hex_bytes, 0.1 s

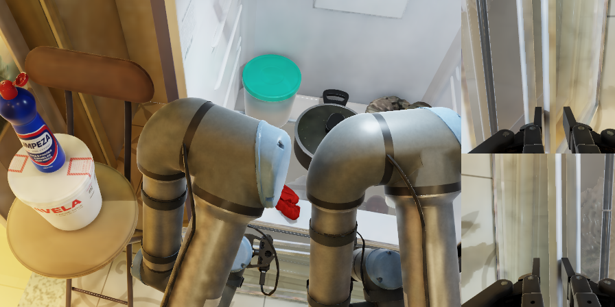R 279 1162 430, -10 92 39, 14 -37 92, 23. L 3 1162 474, 0 91 42, -14 41 -90, 23. Camera 1372, 0 84 55, 100 0 0

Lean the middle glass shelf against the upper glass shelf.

814824782800800800BE77F57CB78C800800800BE7
